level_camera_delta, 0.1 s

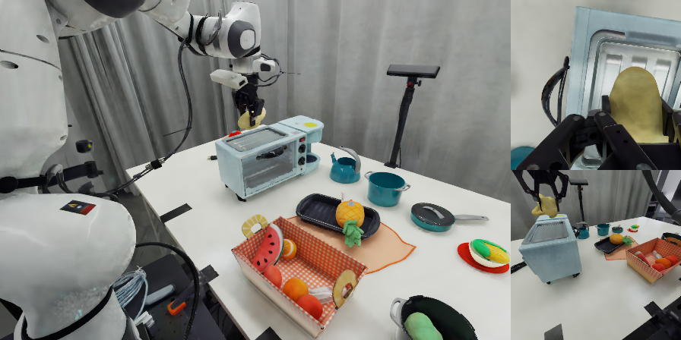R -48 266 856, -8 99 12, -67 -14 73, 46. Camera 561, -4 48 88, 100 8 0

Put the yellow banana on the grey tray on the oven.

R500528531496488499460
